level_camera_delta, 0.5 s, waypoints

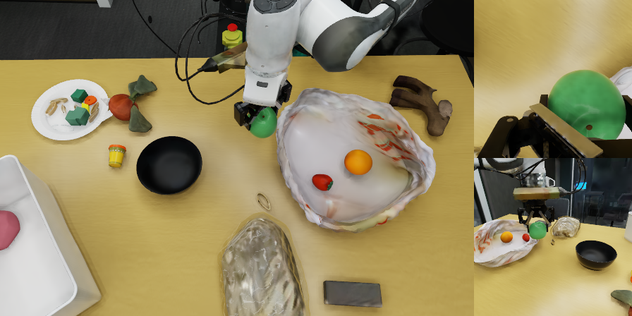R 61 667 459, 0 100 1, 85 -1 53, 71. Camera 818, 0 88 47, 100 0 0

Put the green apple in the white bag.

R623487546500493501460
